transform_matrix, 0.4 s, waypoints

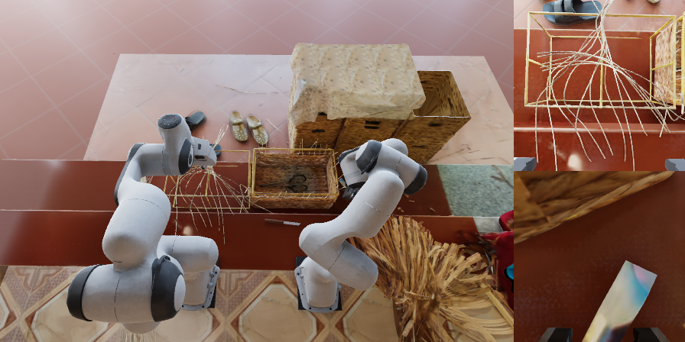R 455 -470 12, 14 26 -95, 89 -46 0, 38. L 329 250 447, 1 -2 -100, 1 -100 2, 78. Camera -181 -9 1385, 47 1 -88, 1 -100 -1
right matrix: 0.440 0.887 0.137 0.455 0.847 -0.461 0.264 -0.470 0.297 -0.001 -0.955 0.012; gripper: 0.038
left matrix: 1.000 0.010 0.007 0.329 0.010 -1.000 -0.017 0.250 0.007 0.017 -1.000 0.447; gripper: 0.078

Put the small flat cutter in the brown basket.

right matrix: 0.440 0.887 0.136 0.453 0.847 -0.461 0.264 -0.469 0.297 -0.001 -0.955 0.016; gripper: 0.027
